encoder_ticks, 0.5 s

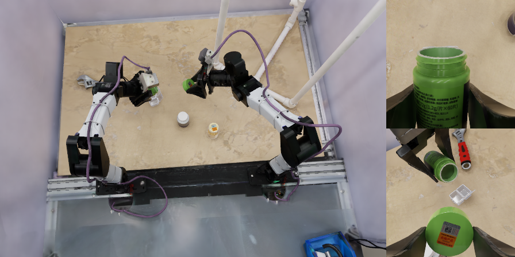R joints 28 91 64 3 -47 -3, 327 4 216, 21 93 -29, 92 -29 -26, 49. L joints -7 89 64 -36 40 57, 343 175 128, 28 -68 -68, -95 -30 -9, 49. Camera -123 19 1215, 27 -1 -96, -6 -100 -1
2361,3084,2777,2078,1515,2011,49,1965,3065,2778,1638,2498,2698,49

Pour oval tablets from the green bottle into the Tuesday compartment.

2361,3084,2777,2078,1515,2011,5,1955,3154,2856,1475,2330,2727,7
